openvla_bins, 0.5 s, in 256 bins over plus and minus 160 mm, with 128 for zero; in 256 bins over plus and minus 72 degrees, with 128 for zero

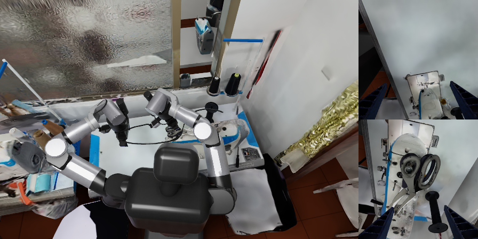R -26 24 1208, 20 43 88, -40 -78 47, 80. L -295 103 1175, -1 50 87, -1 -87 50, 103. Camera 1369, 1 -52 -86

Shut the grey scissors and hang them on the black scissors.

127 128 127 128 128 128 201 128 128 128 128 128 128 255
